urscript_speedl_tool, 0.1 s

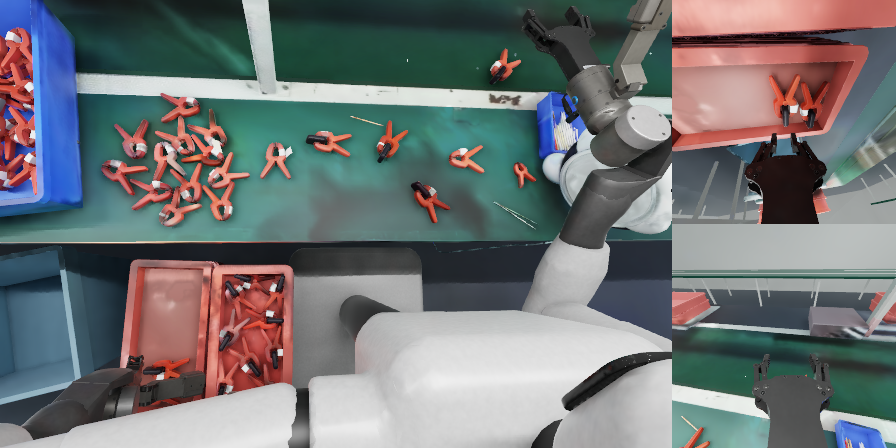R 420 492 428, -15 27 95, 99 0 16, 72. L -352 824 -228, -26 96 -7, -5 -9 -99, 25. Camera 718, 10 99 13, 99 -10 0

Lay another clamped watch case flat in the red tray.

speedl(in_tool([0.000, 0.000, 0.000, 0.00, 0.00, 0.00]), a=5) # right
rq_move(0) # right
speedl(in_tool([0.018, -0.111, -0.087, -0.27, 0.41, 0.16]), a=5) # left
rq_move(109) # left
